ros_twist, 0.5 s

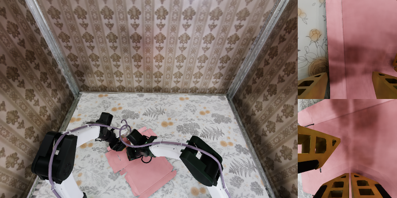R 267 119 15, 15 49 -86, 45 -81 -38, 0. L 331 176 29, 16 -44 -88, -83 -54 12, 56. Camera -81 7 856, 67 2 -74, 3 -100 0

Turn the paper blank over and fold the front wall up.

right_twist: {linear: {x: -0.001, y: -0.001, z: 0.000}, angular: {x: 0.01, y: 0.00, z: 0.00}}
right_gripper: {position: 0.000}
left_twist: {linear: {x: -0.005, y: -0.001, z: 0.000}, angular: {x: -0.01, y: 0.02, z: 0.00}}
left_gripper: {position: 0.056}
